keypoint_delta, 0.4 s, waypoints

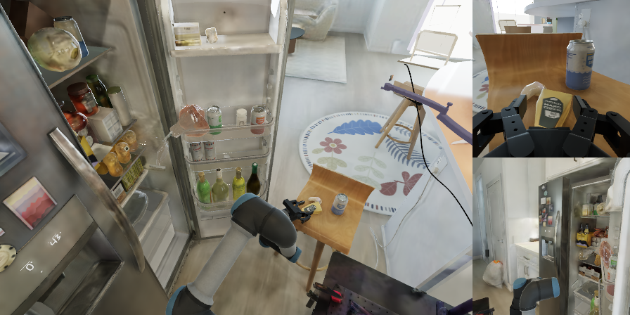R 377 1148 810, 85 19 49, 50 0 -86, 60. Camera 1797, 0 69 72, 100 0 0

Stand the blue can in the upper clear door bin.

R546427515498543499502544446
